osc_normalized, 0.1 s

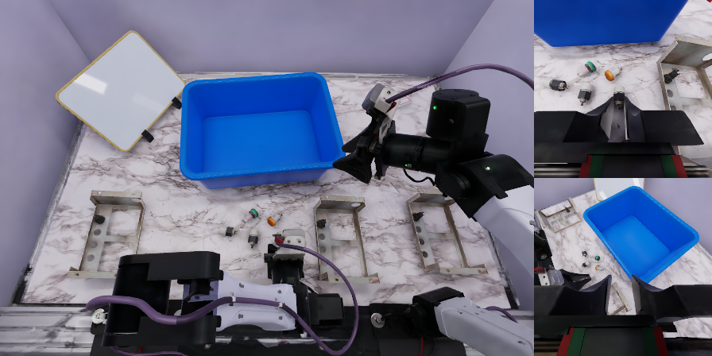R 288 -121 229, 44 80 -41, 87 -49 -1, 42. L 161 -8 25, 95 3 -31, 4 -100 1, 21. Camera -24 32 715, 47 0 -89, 1 -100 1

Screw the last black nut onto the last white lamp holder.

[0.000, 0.000, 0.000, 0.000, 0.000, 0.000, 0.07, 0.000, 0.000, 0.000, -0.004, 0.002, -0.002, 1.00]
